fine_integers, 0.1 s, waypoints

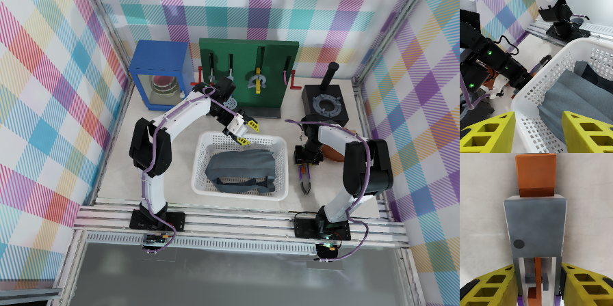R 263 -256 23, -3 0 -100, 0 -100 0, 35. L 265 -27 216, -35 -81 -47, -69 56 -45, 43. Camera -182 30 944, 46 2 -89, 5 -100 0
26279,-25584,2253,31380,61,-494,3548,26531,-2651,21571,6832,-21182,10063,4256

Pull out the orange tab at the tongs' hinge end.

23282,-25734,8253,31505,26,282,0,25362,-3310,22571,6420,-20759,10349,4376
